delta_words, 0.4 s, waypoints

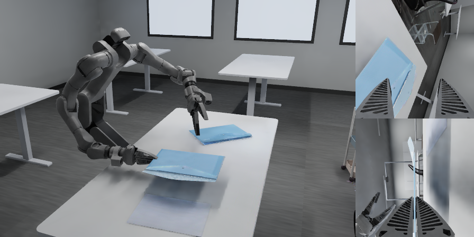R -114 752 1472, 96 -1 -29, 1 100 1, 5. L 116 583 1485, 18 56 -81, 25 -82 -51, 118. Camera 838, 0 34 94, 100 0 0

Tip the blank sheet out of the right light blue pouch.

R right 2 down 2 away 2 ccw 1 tipleft 1 close 5 L right 7 away 12 ccw 1 tipright 1 open 2
